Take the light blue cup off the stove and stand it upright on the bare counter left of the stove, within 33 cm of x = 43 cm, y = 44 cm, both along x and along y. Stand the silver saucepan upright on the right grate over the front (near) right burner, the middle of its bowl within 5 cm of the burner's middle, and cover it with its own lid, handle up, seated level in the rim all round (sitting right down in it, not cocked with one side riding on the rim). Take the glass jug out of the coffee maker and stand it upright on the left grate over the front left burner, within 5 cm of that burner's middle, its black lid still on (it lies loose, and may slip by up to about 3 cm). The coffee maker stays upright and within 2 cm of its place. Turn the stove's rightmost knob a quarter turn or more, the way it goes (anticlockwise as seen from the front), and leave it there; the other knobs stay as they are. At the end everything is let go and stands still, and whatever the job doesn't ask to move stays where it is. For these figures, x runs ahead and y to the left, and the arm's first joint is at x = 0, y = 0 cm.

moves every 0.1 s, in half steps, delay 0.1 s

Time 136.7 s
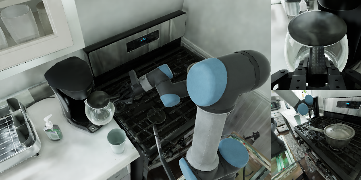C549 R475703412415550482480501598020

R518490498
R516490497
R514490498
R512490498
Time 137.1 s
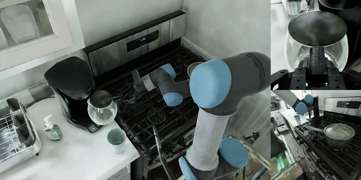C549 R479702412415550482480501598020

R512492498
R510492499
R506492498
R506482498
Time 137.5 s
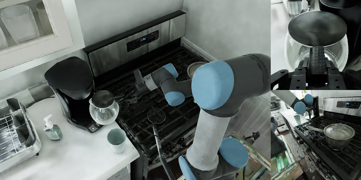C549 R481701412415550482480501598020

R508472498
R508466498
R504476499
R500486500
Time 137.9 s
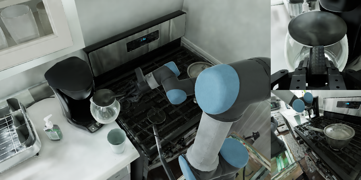C549 R482698412415550482480501598020

R498492501
R498492501
R498492501
R498494501
R498494501
hold
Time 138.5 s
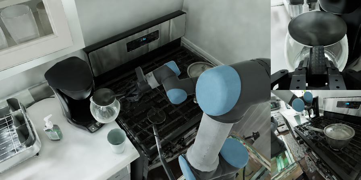C549 R482697412415550482480501598020

hold
hold
hold
R508500504
R530500515501506497490
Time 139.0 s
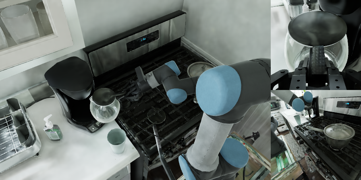C549 R482697412415550482480500598020

R564500530501510497490
R597500540501518496490
R625502541501520496490
R642504536500524494490
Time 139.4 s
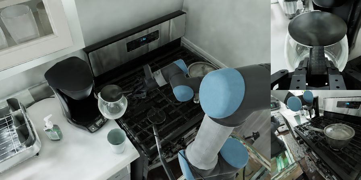C549 R494697417415551488487500599020

R654506526501524496490
R653510511499526496490
R646514495499528498490
R632516480500528500490
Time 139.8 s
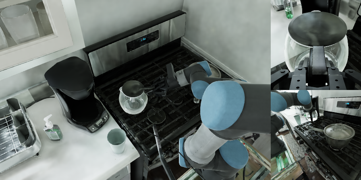C549 R521697422415553502502500600020

R615518473501526502490
R593518470499522504490
R572518468499520504490
R553516470499518504490
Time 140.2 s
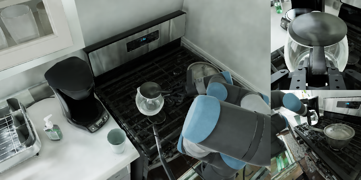C549 R541700418416552515518500598020

R537514477501514504490
R520510485499508503490
R508506491
R501504496
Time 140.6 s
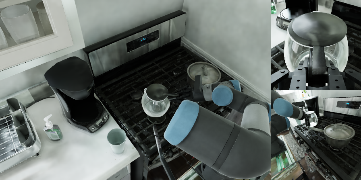C549 R547701414416550522526500597020

R499504496
R499504496
R499504496
hold
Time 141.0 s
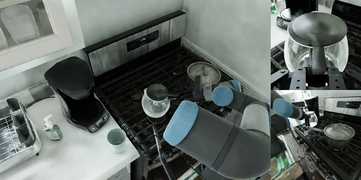C549 R547701414416550522526500597020

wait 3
R500504500
R500508500
R500510500
R500510500
R500508500
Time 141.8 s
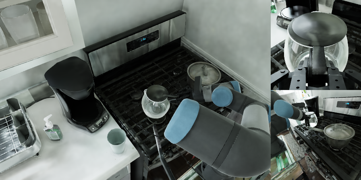C549 R547703414416550522526500597020

R500508500
R500506500
R500506500
R500506500
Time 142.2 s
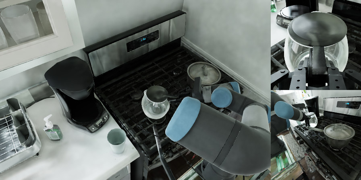C549 R547704414416550522526500597020

R500506500
R500506500
R500506500
R500506500
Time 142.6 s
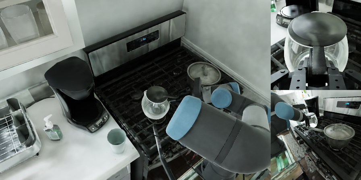C549 R547705414416550522526500597020

R500506500
R500506500
R500506500
hold
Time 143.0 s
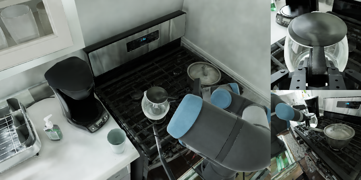C549 R547706414416550522526500597020

hold
hold
hold
R500500500500500500532
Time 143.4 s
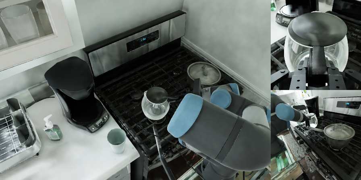C549 R547706414416550522526500597020

R500500500500500500532
R500500500500500500532
R500500500500500500522
R510494497500500500511
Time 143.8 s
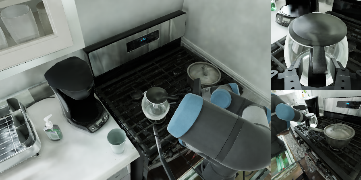C549 R547706414416550522526500597046

R520488496
R529482493
R530482495
R528484495
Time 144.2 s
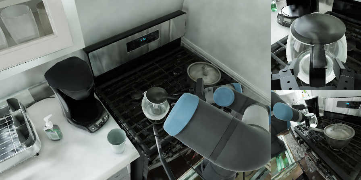C549 R551704413416550522526501597052

R520488498
R518490496
R518488496
R520488498
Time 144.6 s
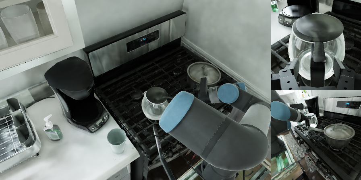C549 R554703412416550522526501597052

R520488498
R518488498
R516488497
R514490498
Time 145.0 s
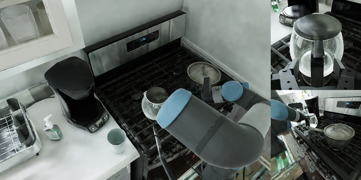C549 R557701411416550522526501597052

R514492498
R515492499
R513492500
R508494499
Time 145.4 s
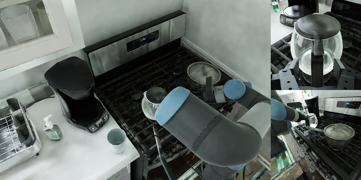C549 R559700411416550522526501597052

R504484501
R503474501
R503470501
R503482501
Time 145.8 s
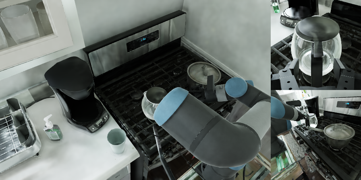C549 R560697411416550522526501597052

R503492501
hold
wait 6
R523502513502504499500
R589506547503518501500
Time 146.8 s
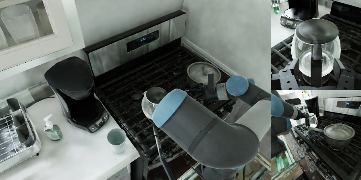C549 R560695411416550522526500597052

R679518578504534501500
R755532585504548501500
R784548559506552498500
R760552525504546499500
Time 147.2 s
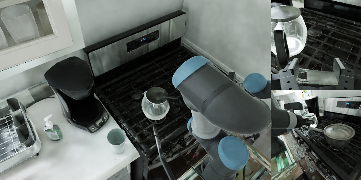C549 R592699423423549541546498589052

R682544502504532499500
R587522497502514499500
R520508498
R500500500
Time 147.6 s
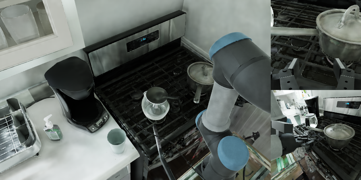C549 R622705424432549555561496579052

hold
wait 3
R507508502
R526524508500504500500
R554550516500508500500
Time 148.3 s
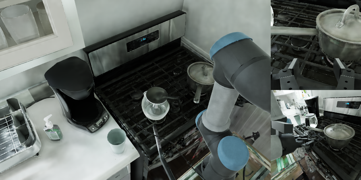C549 R623706425432549555561496579052

R580576525500512500500
R595600526500514500500
R601616526502516499500
R598628523502518499500
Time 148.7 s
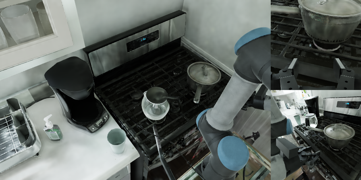C549 R637720429436549560566495575052

R587632520503518501500
R571628517503516501500
R554614512502514499500
R538590507502512499500
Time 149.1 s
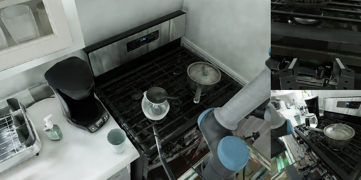C549 R651743432443548566573494568052

R522558503500508500500
R511526501
R504506501
hold
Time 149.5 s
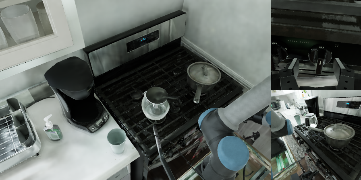C549 R655753433446548569576494564052

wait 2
R496506508
R490512516
R484516522
R482516523
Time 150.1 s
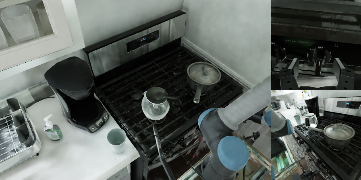C549 R654754434446548569576493564052

R483514520
R483514518
R485510513
R487510511
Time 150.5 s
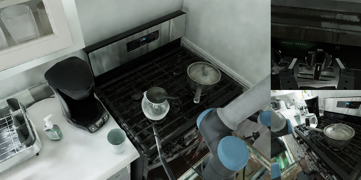C549 R652757438446548569576493564052

R488504502504494494500
R486500496510488486500
R486498490513482481500
R488500489512482479500
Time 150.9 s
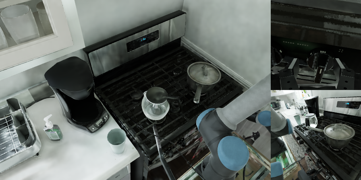C549 R650757438446549568573487567052

R490500489513482481500
R492498490514482479500
R492498490515482480500
R492498490513482481500
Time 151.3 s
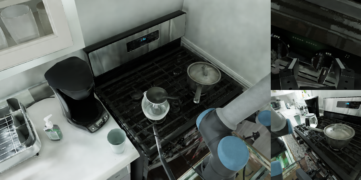C549 R649757436444550566563473573052

R492500490513484481500
R492502490513484481500
R492504490513482481500
R492504488513482483500
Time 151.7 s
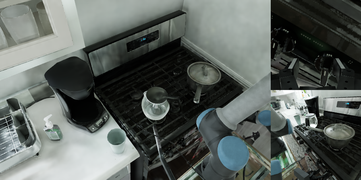C549 R648757435444551565551460576052

R492506488511482484500
R492506488511482484500
R492508488511482484500
R492510488511482484500
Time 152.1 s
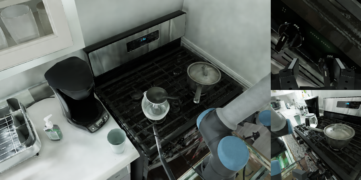C549 R647758433442552563538449577052

R494512489511484484500
R493514492511482484500
R495514491512484486500
R496514493511484488500
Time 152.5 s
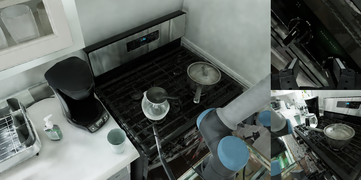C549 R647760432441553561524440576052

R496512493506490492500
R497510497506490492500
R499510496506490492500
R499510496508488493500
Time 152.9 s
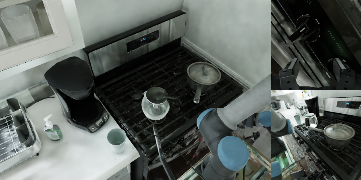C549 R646762431440554559515435574052

R497510497504492494500
R497508499503494497500
R497508499
R499508498503496497500
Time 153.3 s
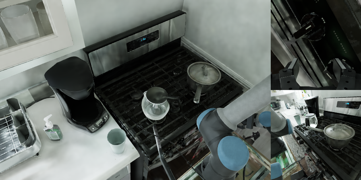C549 R646763430440554558509432573052

R499508498
R499506498503496497500
R503500495
R507494489
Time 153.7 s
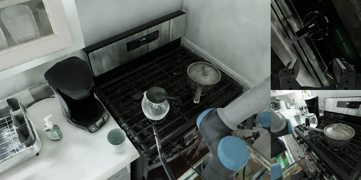C549 R647764430439554558507431572052

R508494491
R504496494
hold
hold
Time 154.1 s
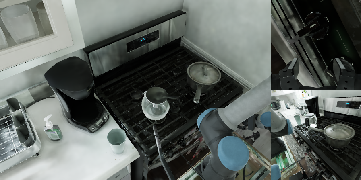C549 R648763429439554558507431572052

hold
R506492494500500500533
R515486487500500500533
R521482481500500500532
R523482480499500498519
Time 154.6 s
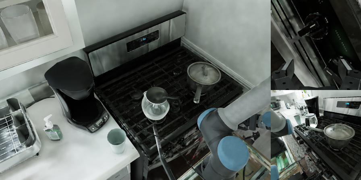C549 R649762428439554558507431572071

R520484483499500498508
R511478490
R505472496
R502472499
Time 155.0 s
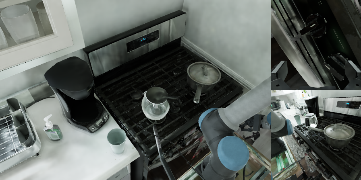C549 R652759425439555558506431572085

R502484499
R500496500
hold
hold
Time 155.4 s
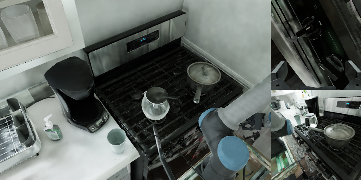C549 R652756425439555558506431572085

hold
hold
hold
hold
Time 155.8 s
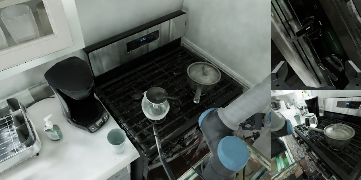C549 R652756425439555558506431572085

hold
hold
hold
hold
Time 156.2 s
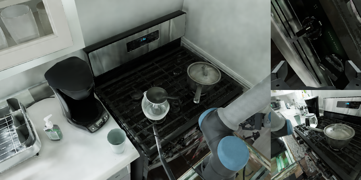C549 R652756425439555558506431572085

hold
hold
hold
hold
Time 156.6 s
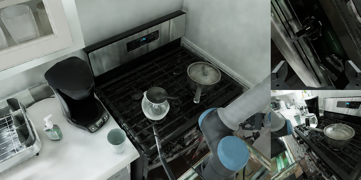C549 R652756425439555558506431572085

done
